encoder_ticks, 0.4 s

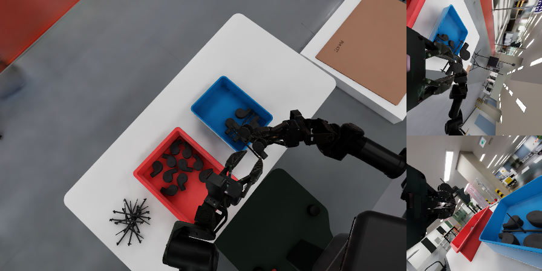R joints 21 -28 -4 -117 -166 23 -30, 422 -131 226, 69 72 -8, -54 43 -72, 4. L joints -43 46 -43 -122 75 46 -20, 377 -72 298, 6 -94 -32, -92 -18 34, 46. Camera 401 112 1098, 16 -16 -97, -75 -66 -2
2285,1729,2003,718,160,2315,1706,4,1559,2572,1560,660,2902,2573,1825,46

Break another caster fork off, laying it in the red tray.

2285,1729,2003,718,160,2315,1706,0,1553,2510,1531,684,2876,2577,1858,52
